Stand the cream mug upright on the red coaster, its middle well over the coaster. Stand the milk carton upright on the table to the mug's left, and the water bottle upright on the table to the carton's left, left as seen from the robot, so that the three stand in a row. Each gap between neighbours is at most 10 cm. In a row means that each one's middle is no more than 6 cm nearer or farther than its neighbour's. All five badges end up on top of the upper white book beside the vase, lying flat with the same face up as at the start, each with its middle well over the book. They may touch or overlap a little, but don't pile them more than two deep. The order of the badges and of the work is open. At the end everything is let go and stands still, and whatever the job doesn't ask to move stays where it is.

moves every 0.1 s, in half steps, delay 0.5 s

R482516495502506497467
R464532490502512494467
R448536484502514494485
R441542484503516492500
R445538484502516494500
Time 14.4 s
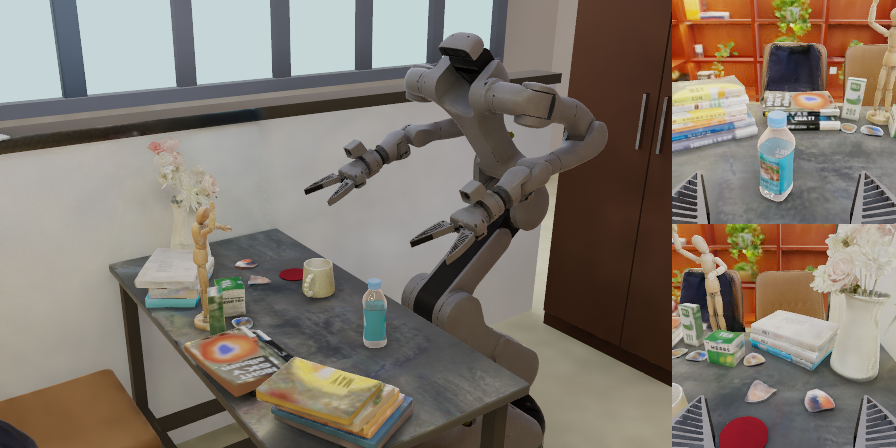C520 R483670762424536446442501582119e627621837 L557671655424537446442500582119e691617748

R445538484502516494500
R442544485503516492500e444574447
R442542482503516492500e438568446
R443540478500516493500
R443540478500516493500
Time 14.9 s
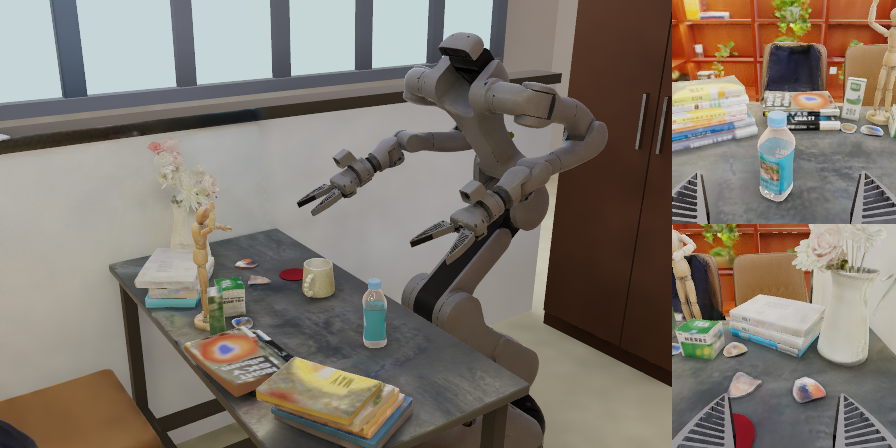C520 R474679760421542455452502587085e620635830 L557671655424537446442500582119e691617748

R444540479501516491500
R443540481503516492500
R443542481503516492500e433536442
R444542479501516491500e431530448
R446538480503516492500
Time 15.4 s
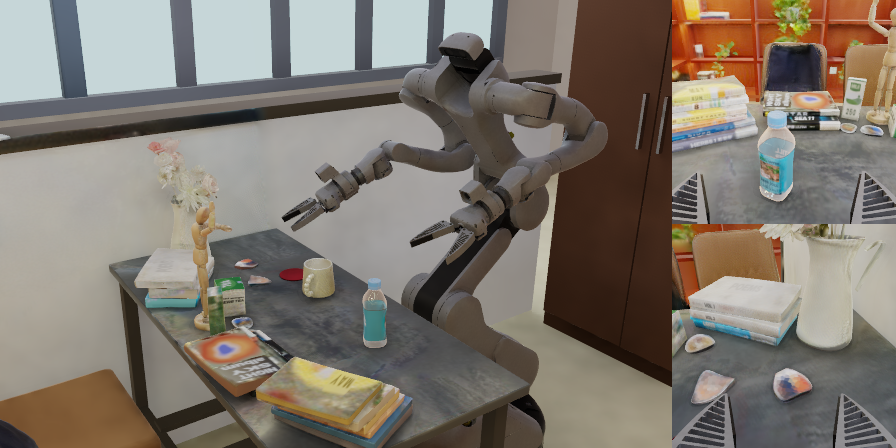C520 R460690757419549468465502594085e607651816 L557671655424537446442500582119e691617748

R452534482502514494500
R460528485501512496500
R465522491501510496500e456512480
R474510492499506497500e462514498
R476506496501504498500
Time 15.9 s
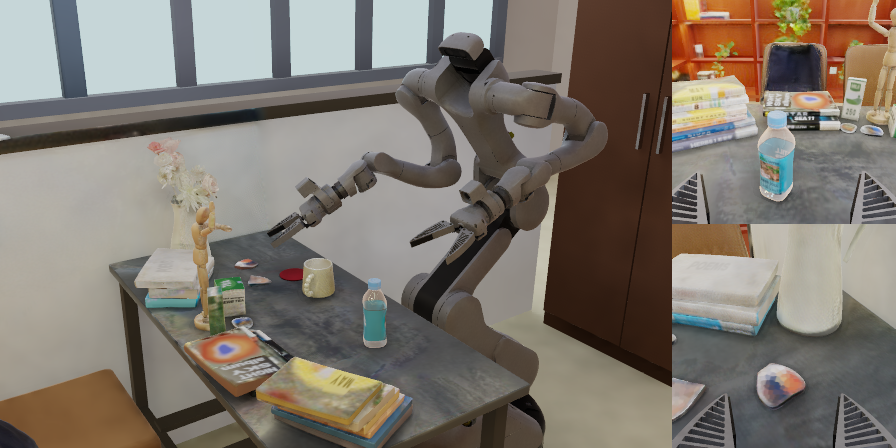C520 R447702753419556482479502598085e592659800 L557671655424537446442500582119e691617748

R482510495
R486512493501504498500
R489510495
R486504495498504499500e476510510
R487504498e474510514
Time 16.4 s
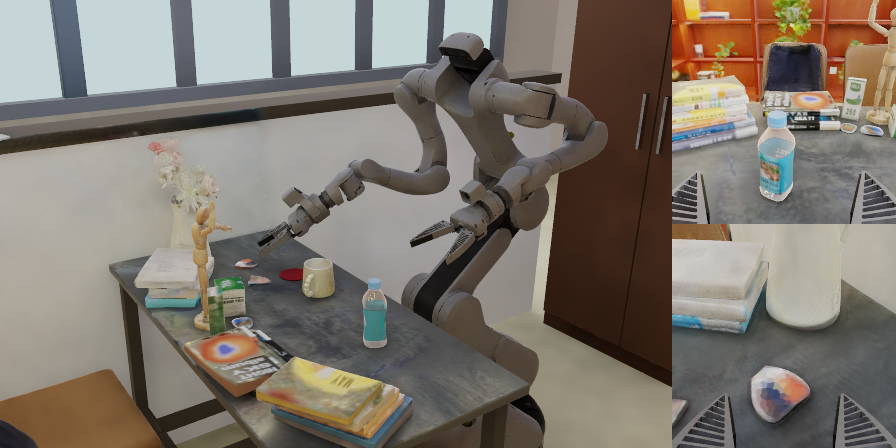C520 R440708751420560489488502599085e583662792 L557671655424537446442500582119e691617748

R486502500502502501500
R489504495500504500500
R490502493
R495498494e487506508
R497498498e489506512
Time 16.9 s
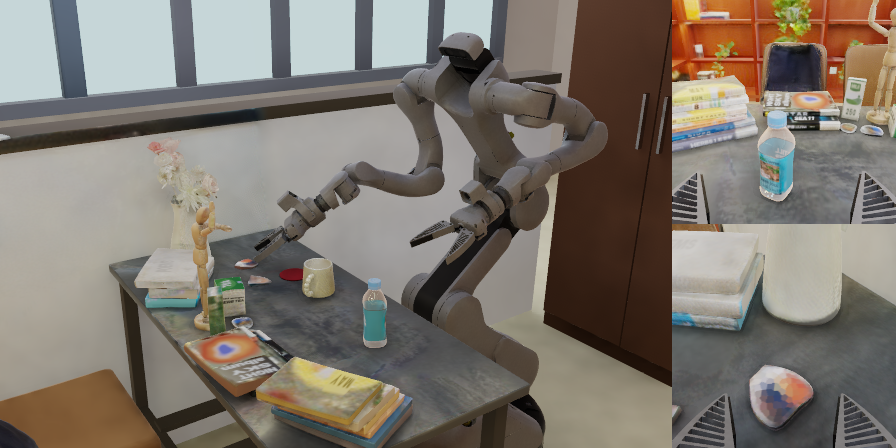C520 R436712750421561492491501600085e578663790 L557671655424537446442500582119e691617748

R496496499
R498498496
R498498496
hold
hold
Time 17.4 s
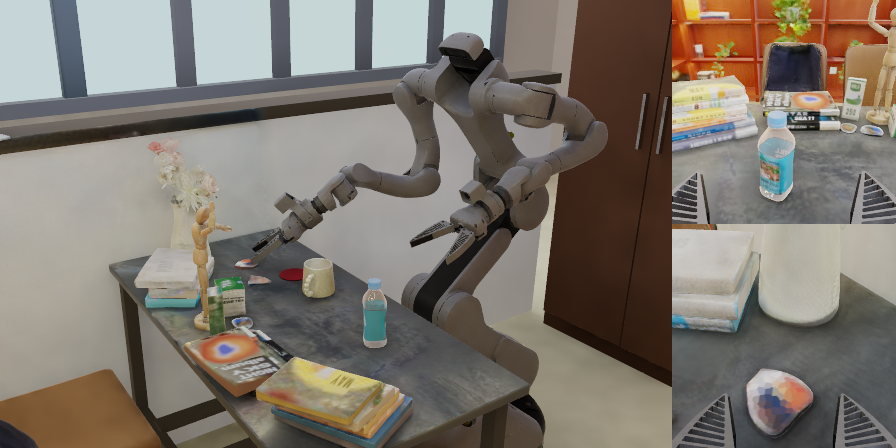C520 R435713750421562494493501600085e575663791 L557671655424537446442500582119e691617748

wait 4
R497502498
R492504497
R491504496
R489504498
R489504498e483506508
R488504499e482506509
R491502503
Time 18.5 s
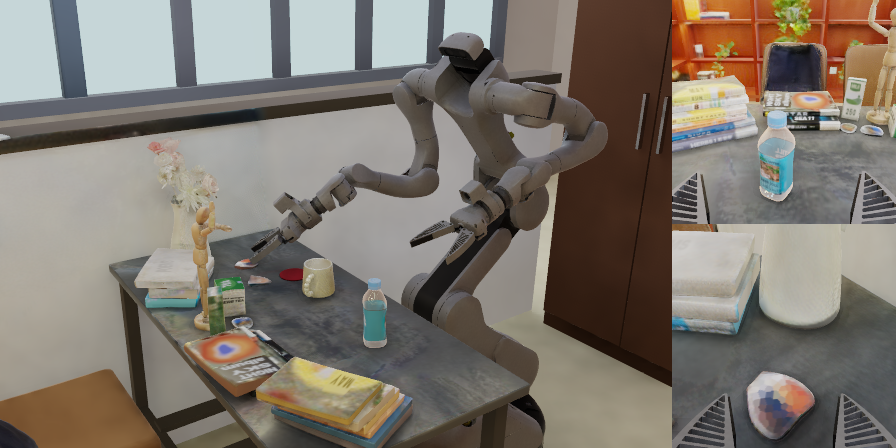C520 R434713749421561494493501600085e574664791 L557671655424537446442500582119e691617748

R493502500
R491506499
R489506498
R491506499
R490506500
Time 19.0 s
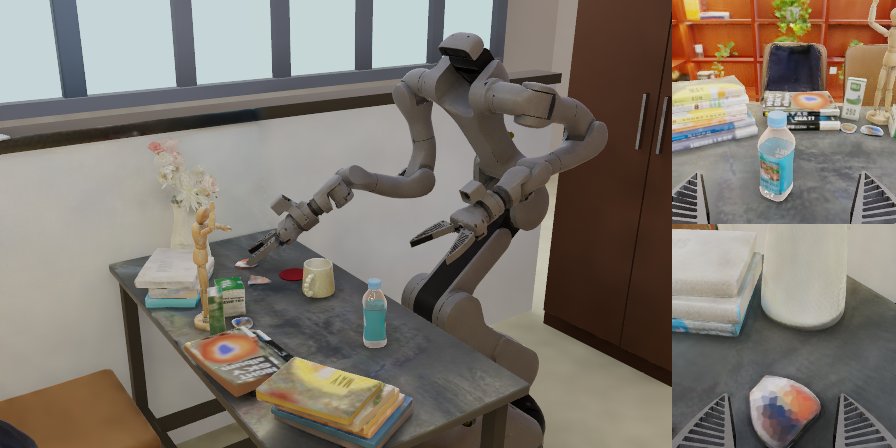C520 R432714748421561493493501600085e571664792 L557671655424537446442500582119e691617748

R492508502
R496510502
R498510503
R498510503
R499512504
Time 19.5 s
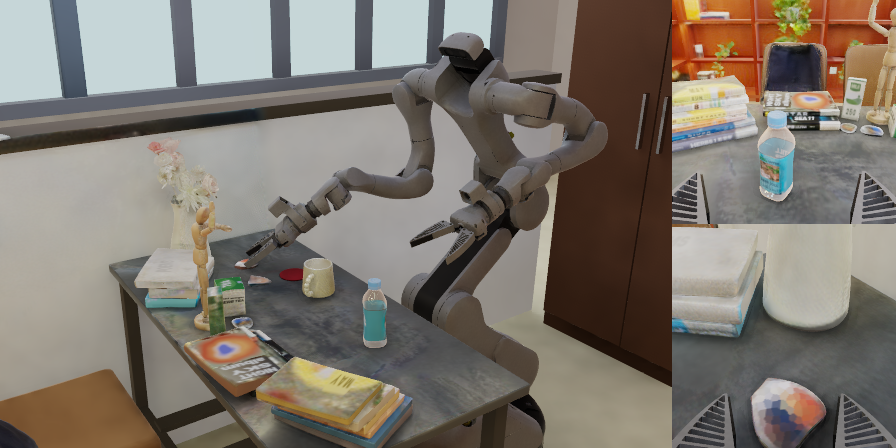C520 R430715747421561494493501600085e570665792 L557671655424537446442500582119e691617748

R499512504e495504511
R500500500
R500500500
hold
hold
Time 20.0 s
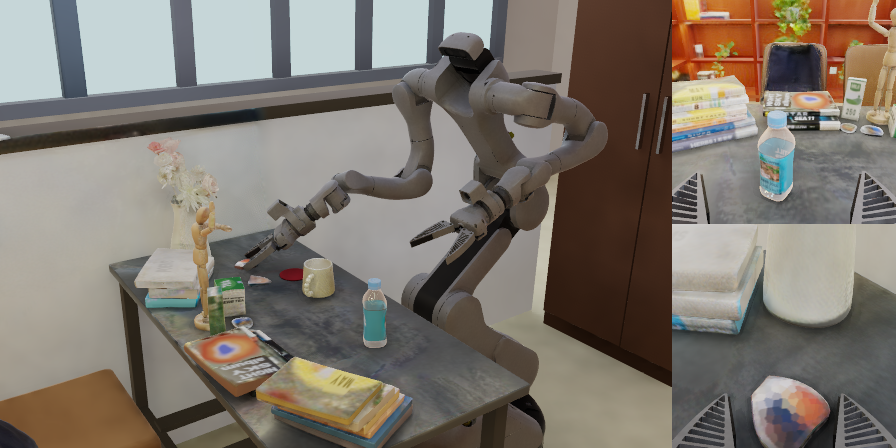C520 R429717747421561493493502600085e569665792 L557671655424537446442500582119e691617748

R503504499
R503502499
R502502501500500500495
R502500501499500502495
R500500500499500502491
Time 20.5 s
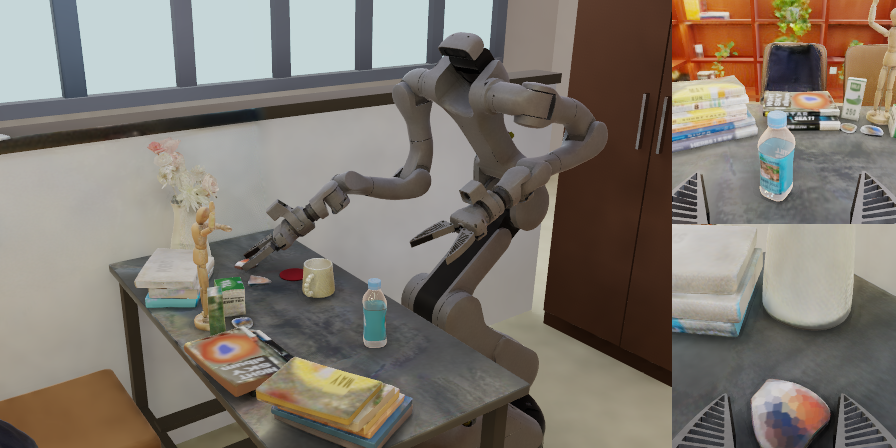C520 R429717747421561494493501600085e568665793 L557671655424537446442500582119e691617748

R502500501500500500491
R500500500500500500491
R500500500500500500491
R500500500500500500491
R500500500500500500491
R500500500500500500491
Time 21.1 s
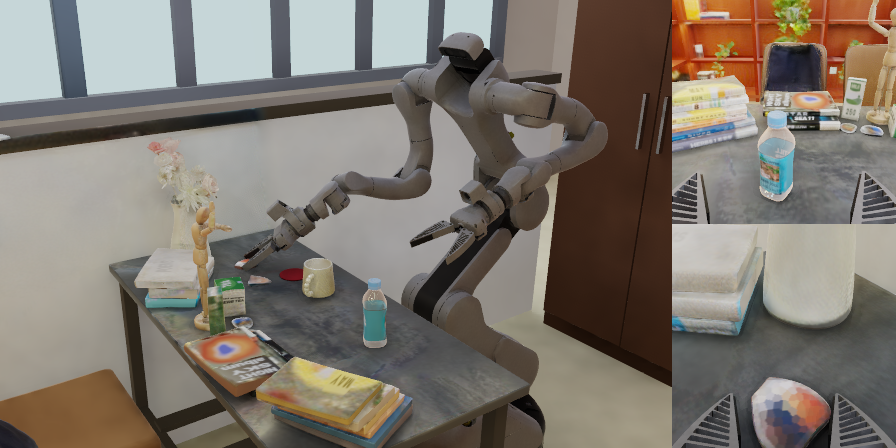C520 R429718747421561494493501600074e568665793 L557671655424537446442500582119e691617748

R500500500500500500491
R500500500500500500495
R500500500500500500495
R500500500500500500495
R500500500500500500506
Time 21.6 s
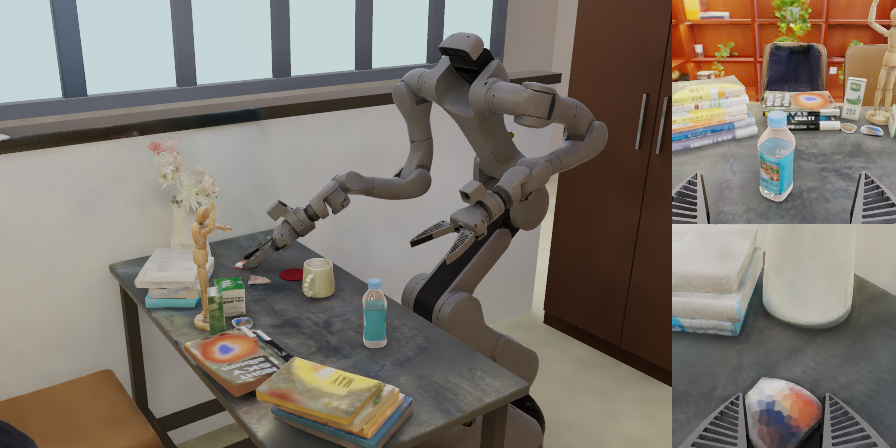C520 R429717747421561494493501600062e568665793 L557671655424537446442500582119e691617748

hold
hold
R503476499
R506452499
R493430488499502502500
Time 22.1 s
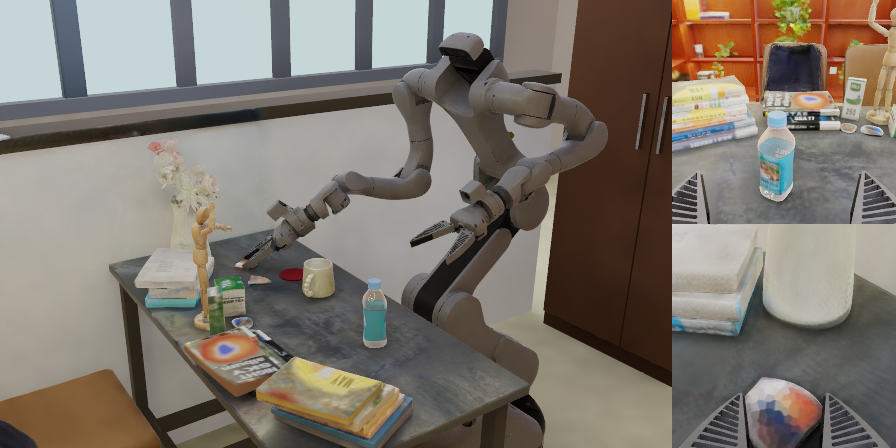C520 R429717747421561494493501600062e569665793 L557671655424537446442500582119e691617748

R477418477499504504500
R453414458500506507500
R436416444499506509500
R432438447499504509500
R436458452498502506500
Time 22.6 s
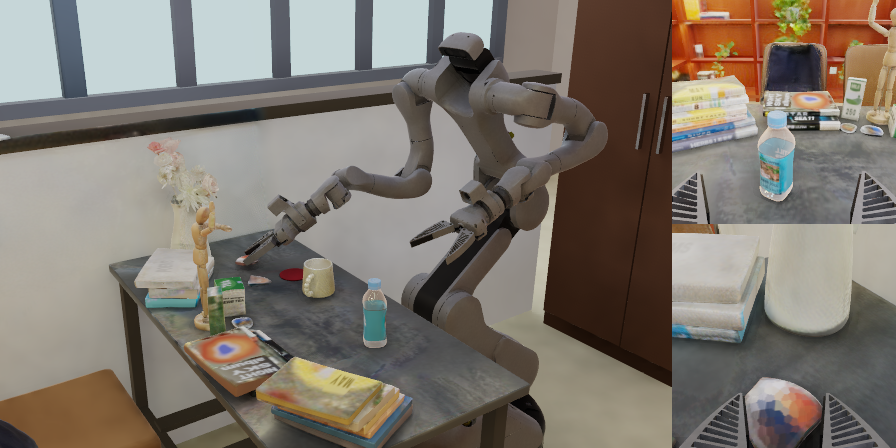C520 R430713747421561494493501600062e569665792 L557671655424537446442500582119e691617748

R437466457499504504500e452474446
R455474477499504504500e471478458
R457480468
R446486466501504503500
R434480458501504506500
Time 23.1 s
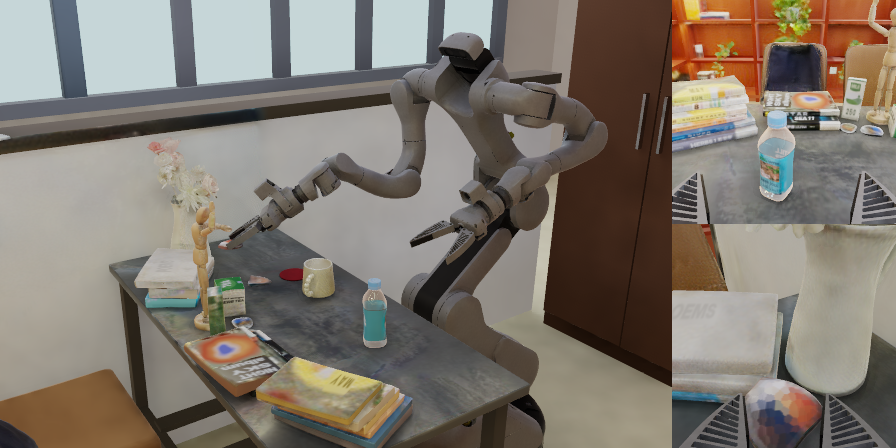C520 R419697737418557496496501600062e559662780 L557671655424537446442500582119e691617748

R453480473
R453482477
R441488469499504504500
R432484461498504506500
R452482475
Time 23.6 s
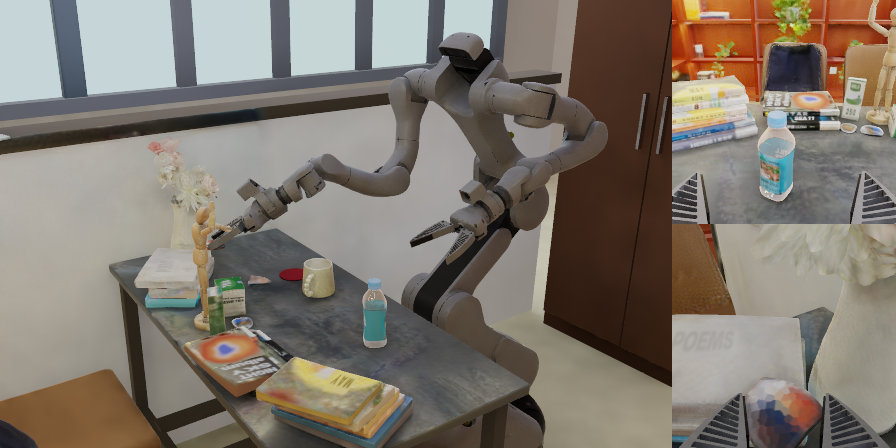C520 R406693726417556498498501600062e548656769 L557671655424537446442500582119e691617748

R453482477
R443488471501504503500
R438482467501504506500
R453478477
R462488484
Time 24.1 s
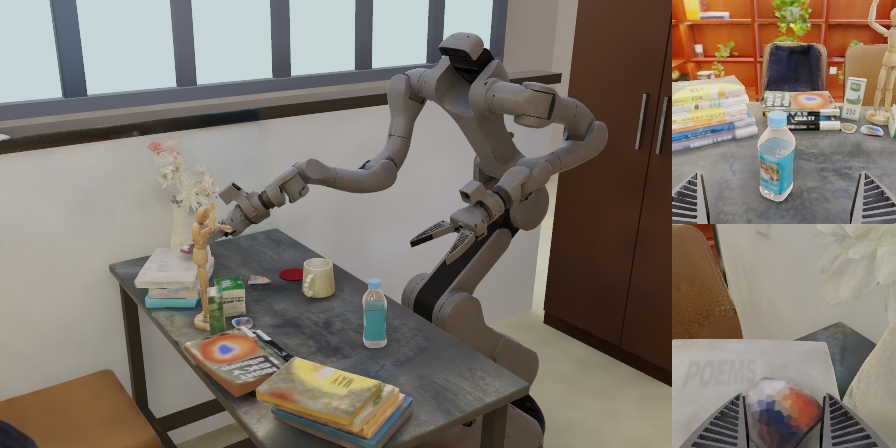C520 R395692717416554498499501600062e537649762 L557671655424537446442500582119e691617748

R466498486
R467498487
R471494492
R479498498
R486502503
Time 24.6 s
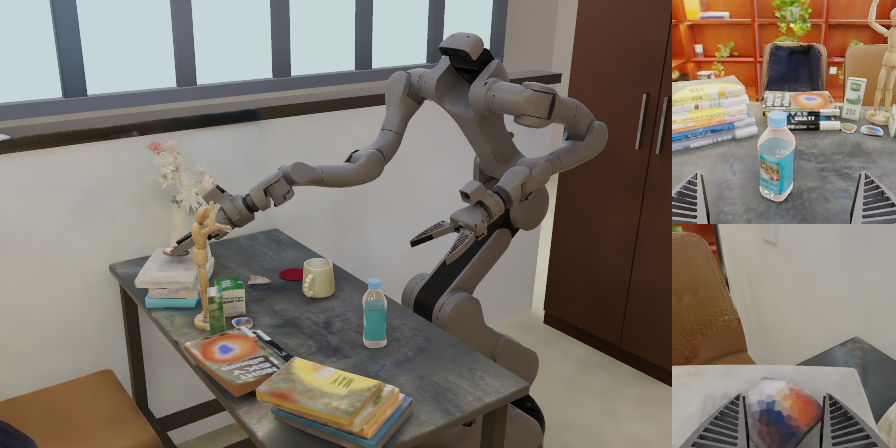C520 R384691710415553500500501600062e527640757 L557671655424537446442500582119e691617748

R491504506
R491502506
R491502506
R491502506
R491502506
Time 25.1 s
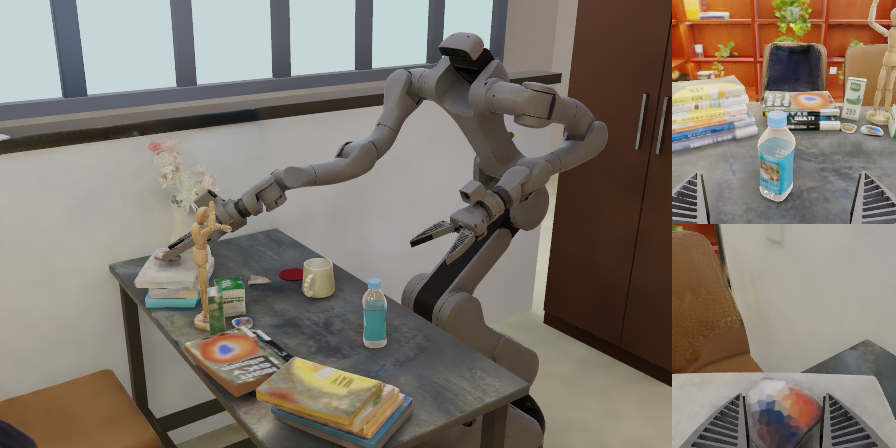C520 R380693707415553500500501600062e522634754 L557671655424537446442500582119e691617748

R492498504
R494494505
R494494505e495506507
R494494505
R492496512
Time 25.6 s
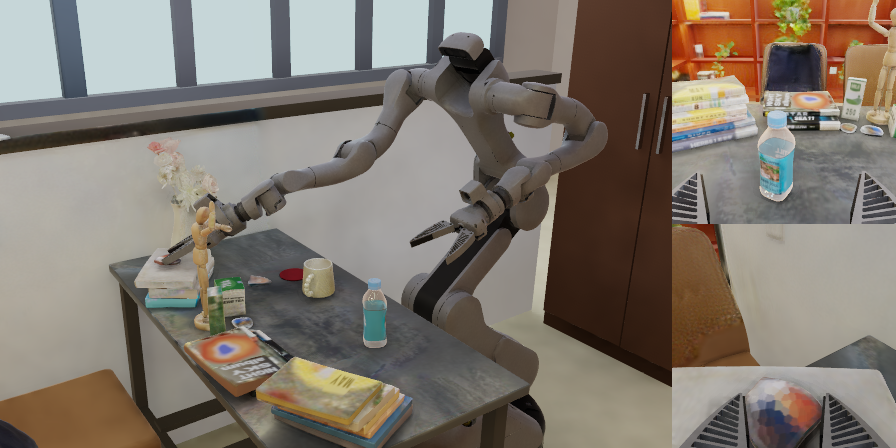C520 R379696706415553500500501600062e521633754 L557671655424537446442500582119e691617748

R494494508
R496494502
hold
hold
hold
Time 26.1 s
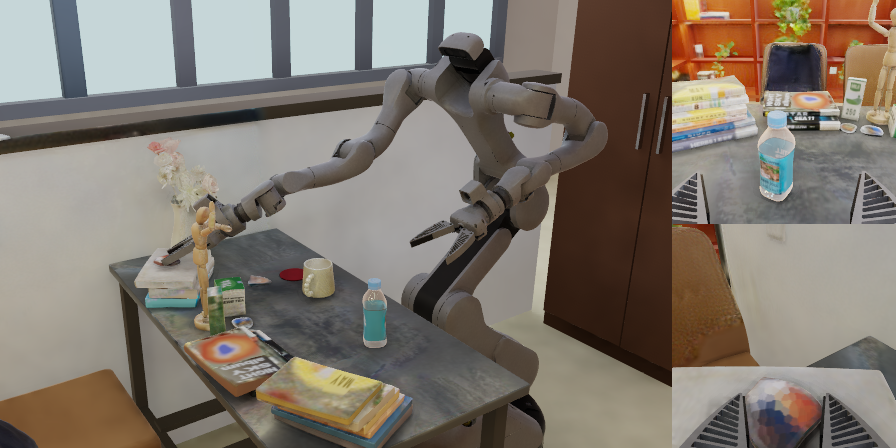C520 R379697707415552500500501600062e520633754 L557671655424537446442500582119e691617748

hold
hold
R500500500499500502514
R500500500499500502513
R502504501500500500509
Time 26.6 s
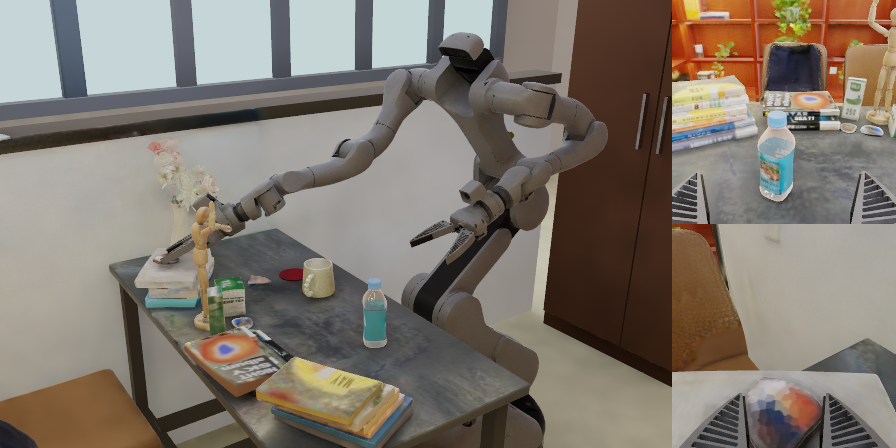C520 R378696707414552500501501600062e520633754 L557671655424537446442500582119e691617748

R502504501
hold
hold
hold
R510480500
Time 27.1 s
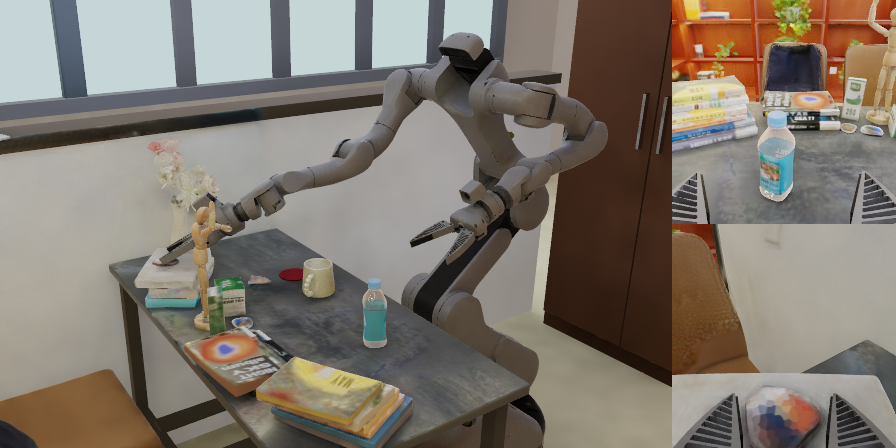C520 R378695707414551500501501600073e520633755 L557671655424537446442500582119e691617748

R520460499
R547468503501498496505
R568484507501498491505
R558498508500498493500
R559508506500498493500
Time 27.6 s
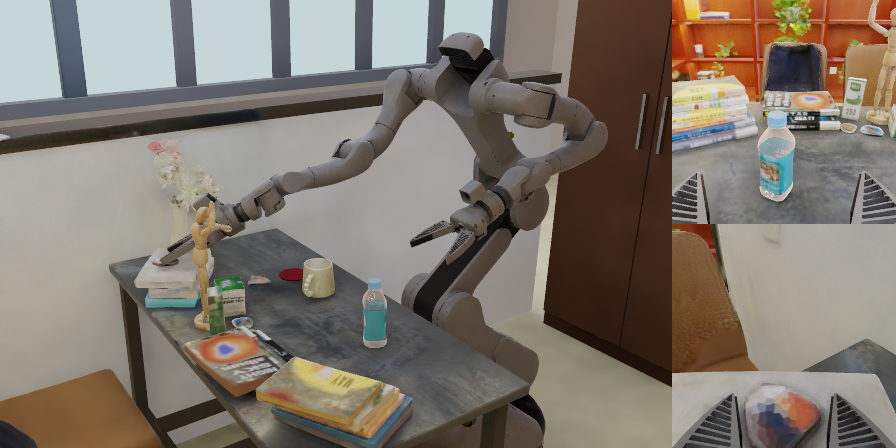C520 R378695707414551500501501600074e521634755 L557671655424537446442500582119e691617748

R569514509501498491500
R575518507501496491500
R574526509501496491500
R574532512502496489500
R573532511502498489500
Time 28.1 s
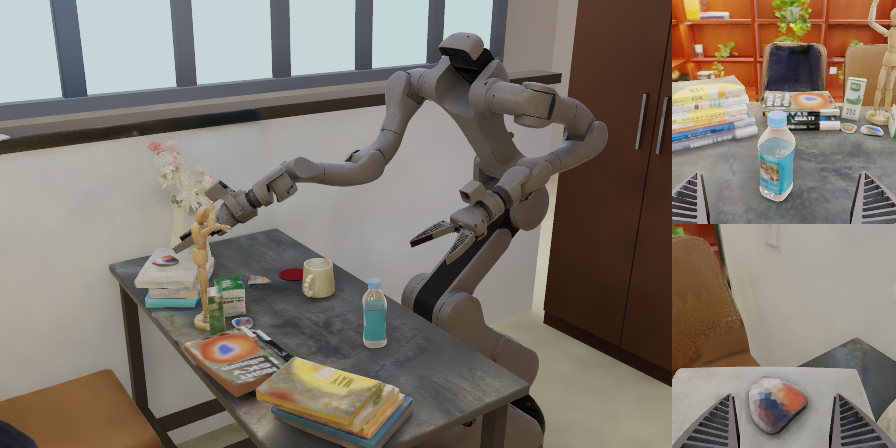C520 R389688709416554500500502600078e530642757 L557671655424537446442500582119e691617748

R573534511501498491500
R573538511500496490500
R569540513501496491500
R569538513501498491500e557508505
R571540512501498491500e560506505
